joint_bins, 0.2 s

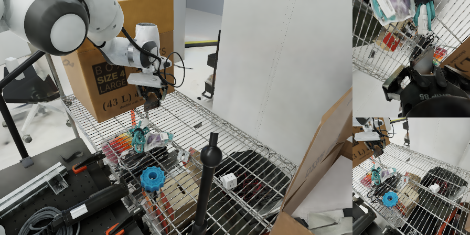R joints 10 56 18 -80 -21 134 -2, 661 307 68, 1 0 -100, -64 77 0, 55. Camera 253 -435 626, 47 64 -61, 81 -59 0

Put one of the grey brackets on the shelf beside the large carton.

129 136 127 133 126 130 128 43
